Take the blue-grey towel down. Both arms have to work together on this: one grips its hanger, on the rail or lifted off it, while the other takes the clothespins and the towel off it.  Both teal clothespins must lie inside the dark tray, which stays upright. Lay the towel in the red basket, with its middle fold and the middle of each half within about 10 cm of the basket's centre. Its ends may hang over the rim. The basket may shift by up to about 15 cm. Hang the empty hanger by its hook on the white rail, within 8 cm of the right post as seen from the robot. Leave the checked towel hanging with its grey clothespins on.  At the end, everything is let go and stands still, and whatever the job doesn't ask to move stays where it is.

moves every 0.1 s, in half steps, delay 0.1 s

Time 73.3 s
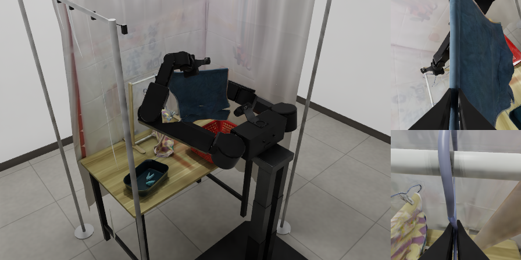C535 R474746753430535562566500575004e577734689 L501682641534563570514570430009e452689554

hold
hold
hold
hold
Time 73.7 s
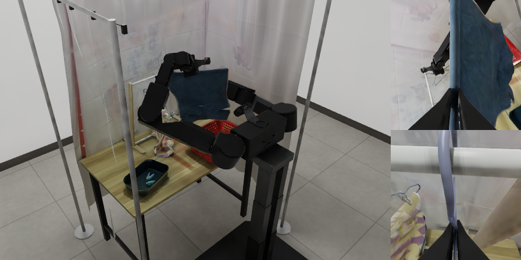C535 R474746754430535562567500575004e577734689 L501682641534563570514570430009e452689554

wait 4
R500502500
R500504500
R500506500500500500529
R500506500500500500529
R501506498501500498522
R501506498
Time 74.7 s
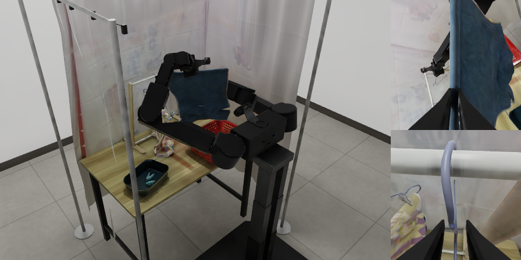C535 R474746754430535562567500575030e576734689 L501682641534563570514570430009e452689554

R501506498
R501506498
R501504498
R521492482
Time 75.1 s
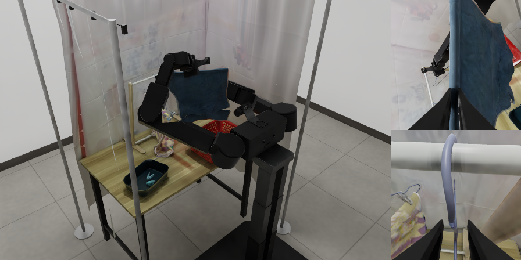C535 R474747754430535562566500575031e577734689 L501682641534563570514570430009e452689554

R544478464
R533474465
R539464470 L502502501
R544460462
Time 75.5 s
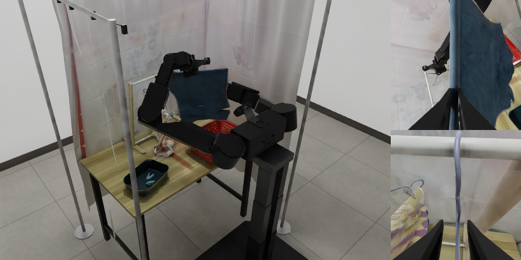C535 R479746748431537562567500574031e584737691 L501682641534563570514570430009e452689554

R538458459503496503500 L502504501
R531442492504496498500 L509510511500496500492
R519426514504498493500 L516518522
R522404530505500491500 L526528522497498500492
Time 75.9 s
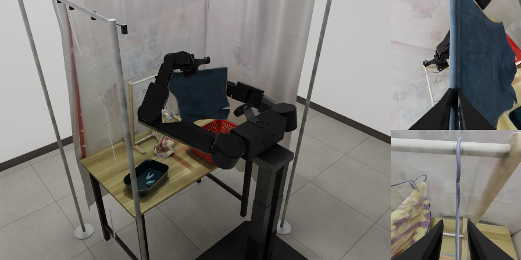C535 R484741743431540560565498576031e590736693 L501682642532562572517571431009e453689555

R530400545507502495500 L536536532496498499492
R537420551503504497500e510460504 L535546539494496500492
R542432552500504497500e511464502 L537554543493498499492
R534442543500506503500 L527544529
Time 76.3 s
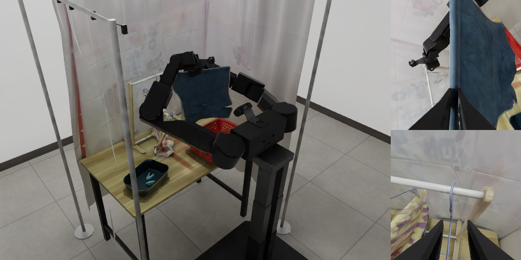C535 R486726747431542559562492578031e590726693 L506685648528562573520571432009e454689559

R536430534500504506500 L530546532496498499492
R543426533499500507500 L533548545497492497492
R554414542498502511500 L550562549491496498492
R546430538499504510500 L539552534493500499492
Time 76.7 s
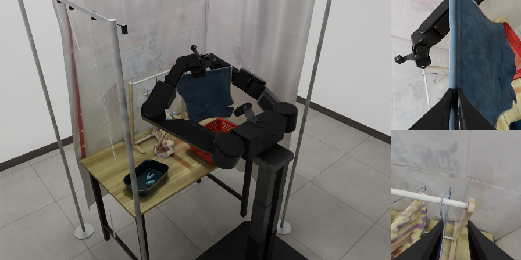C535 R490717750429541557560493580031e592722693 L511690655525562574525570433009e455691566

R546436532499504510500 L535548533496498499492
R546438527498500511500 L533550542497494497492
R553420530498500514500 L547560549494496498492
R549432529499502513500 L542552534493500499492
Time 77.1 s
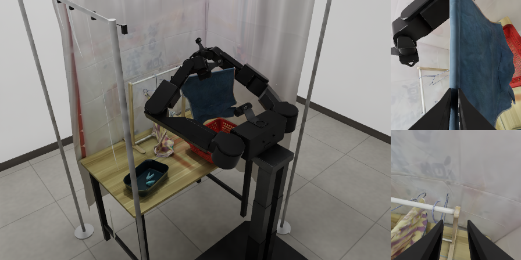C535 R495707753426538556559496581031e596718694 L516696664522563575529569433009e457693574

R547436528498502511500 L538548533493498499492
R549436527498500511500 L533546542495492496492
R556420533498502514500e520480499 L543558551494494498492
R549430527499502513500e516486500 L537552537493498499492
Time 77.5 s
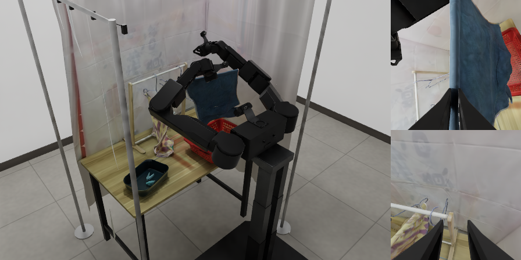C535 R501697756423535553557500582031e598714694 L523703671520564574532568434009e461694583

R546440527497502513500 L529548536493494496492
R546440524496500510500 L527546545495490496492
R554422529498502514500 L538560551494492495492
R548434524499502513500 L534554535493498496492
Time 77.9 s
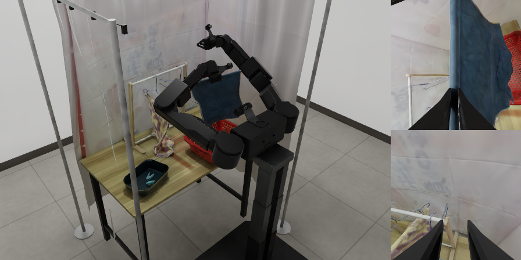C535 R506687758420531551555503584031e600711693 L529709680516565574536566434009e466697591

R541456523496502510500 L523560523494496498492
R537468522496502507500 L510568522495492496492
R535464520498504509500 L517582517494494495492
R528464511499502507500 L522592508493498496492
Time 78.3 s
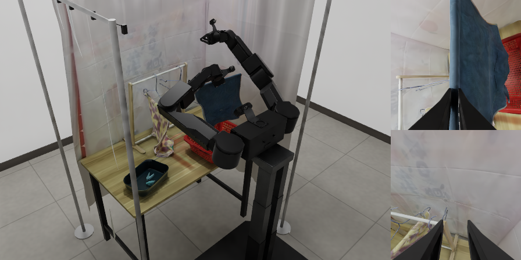C535 R511681761419529551554506584031e601707693 L532719686513566574541564436009e469702597

R522476508500502506500 L521590497494500498492
R521484510499502504500 L514578493
R519486509 L514582491494502498492
R519486509499504504500 L509584492495498496492e495570509
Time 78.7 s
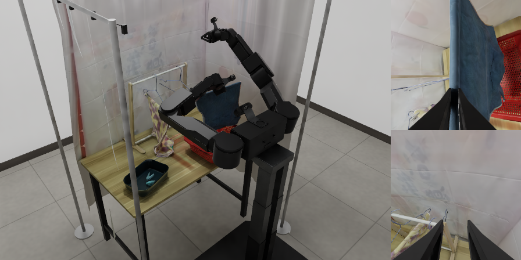C535 R512680761418528551554506584031e602706692 L533733687511567573543563435009e469710601

R519484509499504504500 L509580492495498496492e495570509
R515484505 L508588494493500496492
R509488502 L503582500496498499492
R504496501 L503572500495498496492
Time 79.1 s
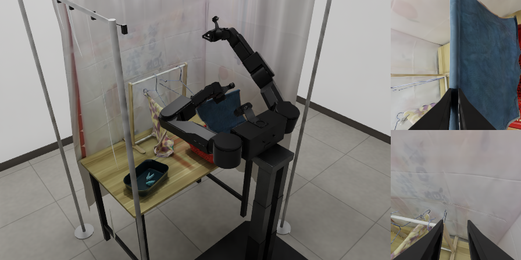C535 R514678762419527552555507583031e602706692 L533745688510568573545562436009e469720602

R502502501 L499576504494500495492
R500504503 L490576512
L487564512
L483570514494494498492e504550501
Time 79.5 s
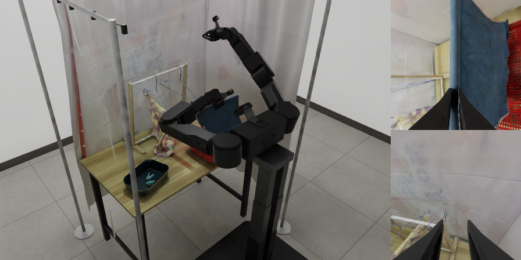C535 R514677762419526552555507583031e602705692 L532757690511568572546561435009e469727602

L477572520497494497492e504552501
L485564514494496495492
L487568512494496498492
L487570518
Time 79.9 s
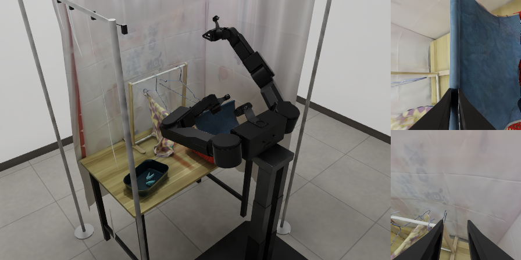C535 R514677762419526552555508583031e602705692 L528767693509569572548560436009e469733602

L491566511
L505574497
L521572491500500500492
L534584476e514572496
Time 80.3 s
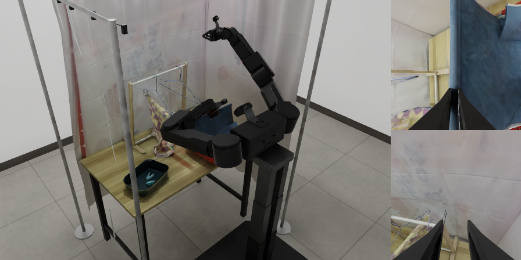C535 R514677762419527552555508583031e602705692 L525776696507568573548561438009e470738602

L547586464497502497492e514576493
L557576459498504496492
L557568459501506498492
L551564465
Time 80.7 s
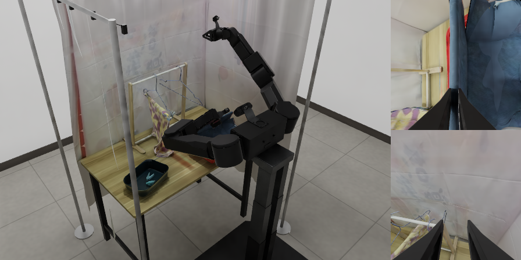C535 R514677762419527552555508583031e602705692 L529789692504567574549563439009e471748601

L549566465497506497492
L537546476
L531538482
L527536487
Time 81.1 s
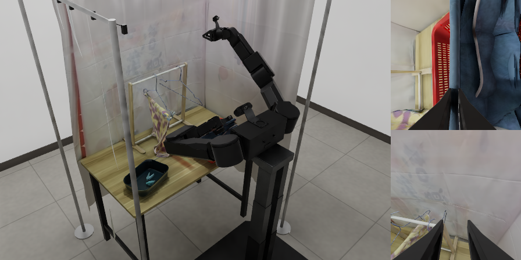C535 R514677762419527552555508583031e602705692 L532798689505567574547564439009e473755601

L530544484
L527536487
L525528490
L522524493e512530495
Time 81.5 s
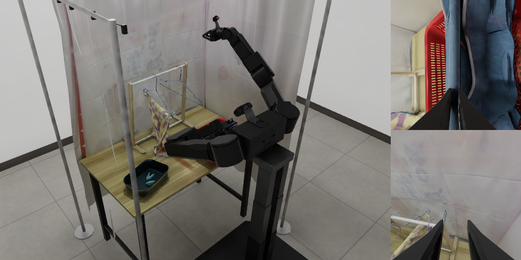C535 R514677762419527552555508583031e602705692 L534802687505567574547563439009e474758600

L522530490e512534495
L523532488497500495492
L519522493
L519522493
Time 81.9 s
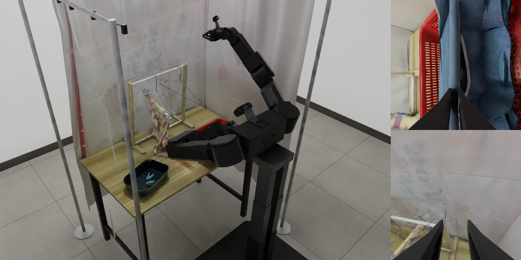C535 R514677762419527552555508583031e602705692 L535806687505568574547563438009e475760600

L519520493
L519518493
L519514493
L521514491
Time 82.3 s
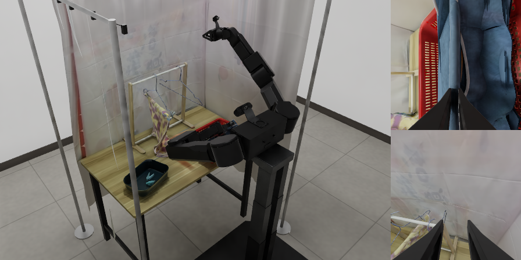C535 R514677762419527552555508583031e602705692 L535807687505567574547564439009e475761599

L521514491
L521514491
L517510493
L508504497
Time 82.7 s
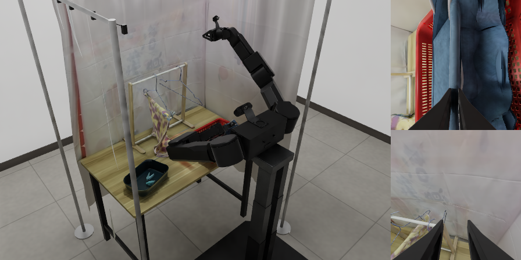C535 R514677762419527552555508583031e602705692 L536808686506568573548563438009e476762599

L504502498
L503502497
L503502497
hold
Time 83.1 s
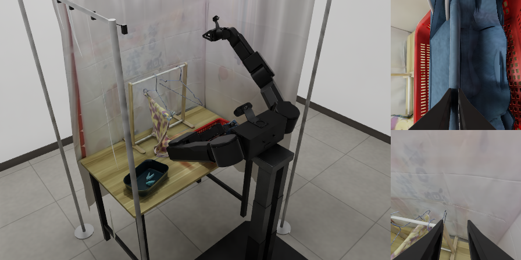C535 R514677762419527552555508583031e602705692 L537808686506568573548563438009e476763599

hold
hold
hold
L500500500500500500532
L500500500500500500532
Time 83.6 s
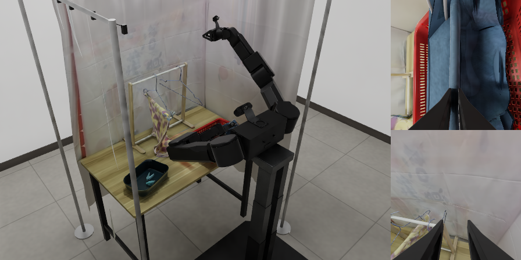C535 R514677762419527552555508583031e602705692 L537809686506568573548562438011e476763599

L500498500500500500526
L499498502500500500507
hold
hold
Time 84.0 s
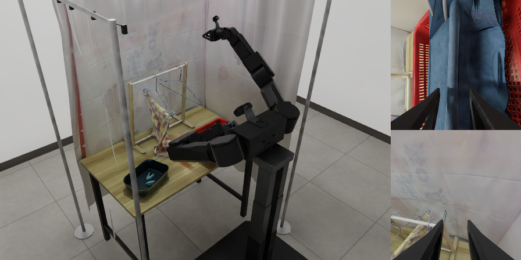C535 R514677762419527552555508583031e602705692 L537809686507568573548562438039e476763599

hold
L497480482
L495462464
L497440452
L486428456
L494406476
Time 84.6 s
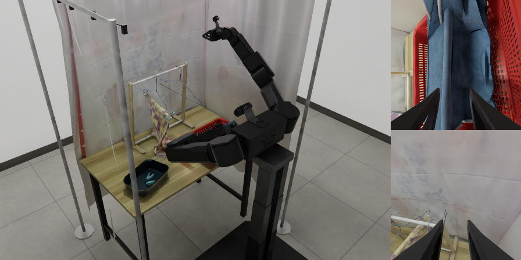C535 R514677762419527552555508583031e603705692 L539804678507569572547561436039e473762597

L498384496
L499390510507500501500
L502408513506502500500e495464512
L506448508e501484508
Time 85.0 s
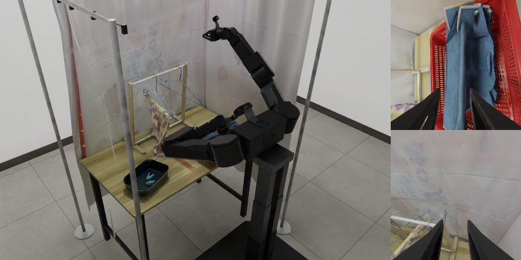C535 R514677762419527552555508583031e602705692 L538788676507569572548561437039e470756597

L502470507
L495486503
L493488502
L493490502
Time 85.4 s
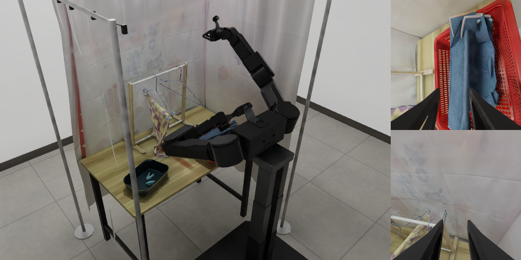C535 R514677762419527552555508583031e602705692 L540784677508568572548561437039e470755598

L493490502
L496494502
L497496500
L497496500
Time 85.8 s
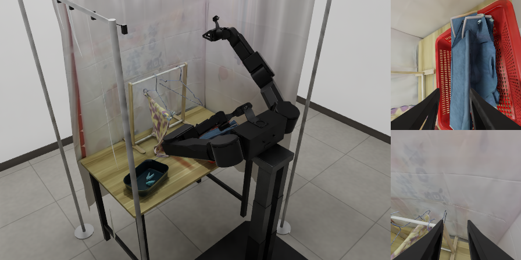C535 R514677762419527552555508583031e602705692 L539783677508568573548561437039e470754598

hold
hold
hold
hold
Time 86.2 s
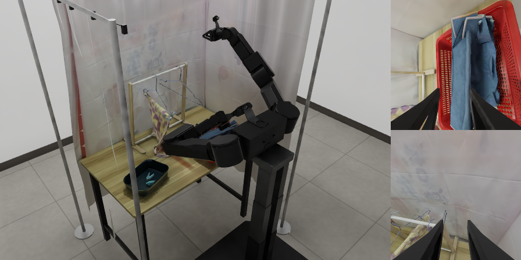C535 R514677762419527552555508583031e602705692 L539782677508568573548562437039e470754598

hold
hold
hold
hold
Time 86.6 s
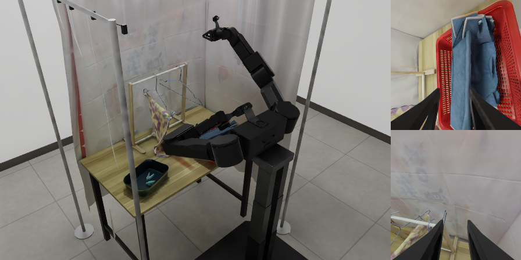C535 R514677762419527552555508583031e602705692 L539782677508568573548561437039e470754598

hold
hold
hold
hold
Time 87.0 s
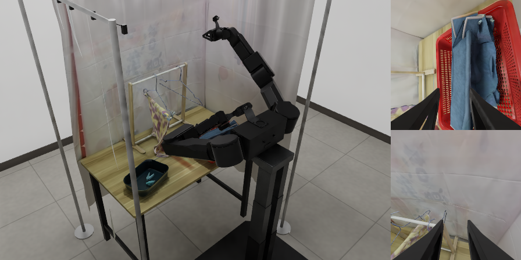C535 R514677762419527552555508583031e602705692 L539782677508568573548561437039e470754598

hold
hold
hold
hold
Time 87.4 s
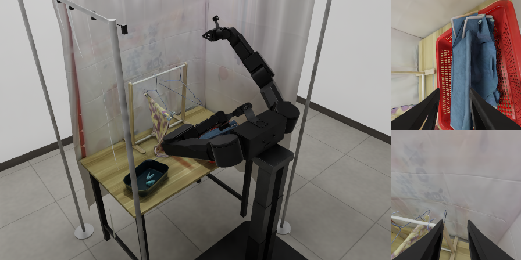C535 R514677762419527552555508583031e602705692 L539782677508568573548561437039e470754598

done
